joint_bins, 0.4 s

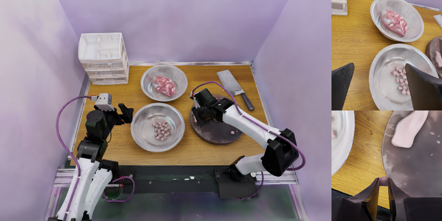R joints 36 80 61 -47 3 10, 236 -134 126, 35 20 -92, 43 -90 -3, 14. L joints -11 30 36 -19 4 -17, 251 236 247, 94 -25 -25, -17 -94 30, 86. Camera -169 45 965, 50 -1 -87, -1 -100 0

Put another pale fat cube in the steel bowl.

159 155 150 132 140 152 0 128 128 128 128 128 128 255
